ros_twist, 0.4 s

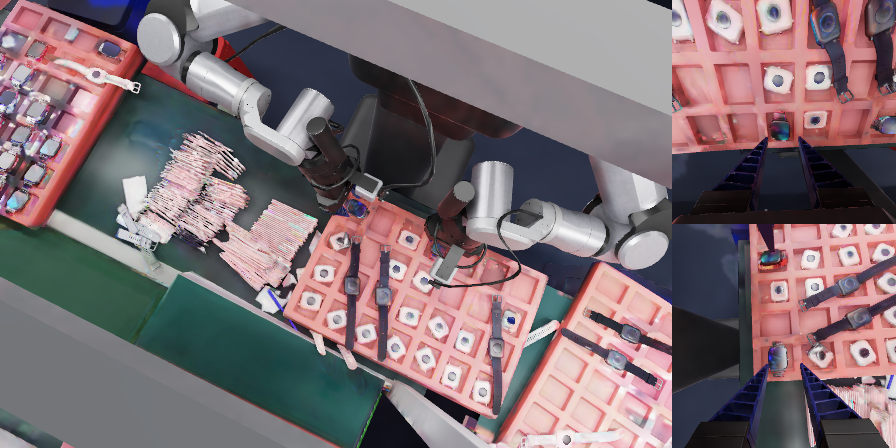R 209 -61 108, 6 48 -88, 100 -5 4, 47. L 205 154 99, 14 -2 -99, -4 -100 2, 46. Camera 453 14 1086, -19 -9 -98, -42 91 0

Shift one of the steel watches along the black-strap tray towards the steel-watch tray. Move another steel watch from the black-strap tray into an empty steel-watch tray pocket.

right_twist: {linear: {x: -0.015, y: 0.010, z: -0.030}, angular: {x: 0.03, y: -0.08, z: 0.08}}
right_gripper: {position: 0.047}
left_twist: {linear: {x: -0.010, y: 0.006, z: -0.017}, angular: {x: -0.01, y: 0.02, z: 0.06}}
left_gripper: {position: 0.047}
